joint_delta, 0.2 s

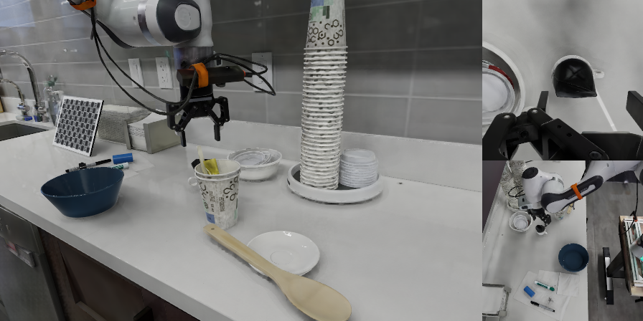R joints -29 30 31 -93 -17 117 -55, 673 -38 128, -1 1 -100, -89 46 1, 81. Camera 133 -573 341, 75 58 -33, 59 -80 -6

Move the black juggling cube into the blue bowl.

R504516500523486497503499
